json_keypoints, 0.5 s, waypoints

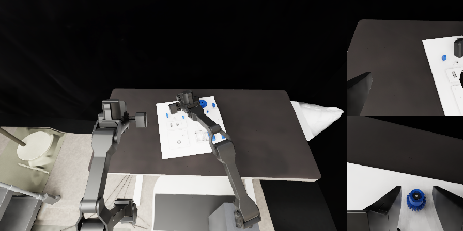R 633 25 42, 75 32 -58, 39 -92 0, 30. L 353 252 299, 78 0 -62, 2 -100 1, 86. Camera -95 24 945, 57 4 -82, 3 -100 -3
{"right": {"points": [543.2, -13.4, 112.2, 623.3, 47.8, 42.5, 642.7, 1.7, 42.3]}, "left": {"points": [259.4, 251.5, 373.7, 354.1, 199.2, 299.6, 352.5, 304.9, 298.4]}}

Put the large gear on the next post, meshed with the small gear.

{"right": {"points": [561.9, -130.3, 136.3, 637.2, -79.8, 50.3, 651.0, -147.9, 50.6]}, "left": {"points": [259.4, 251.7, 373.8, 354.1, 199.5, 299.6, 352.6, 305.2, 298.6]}}
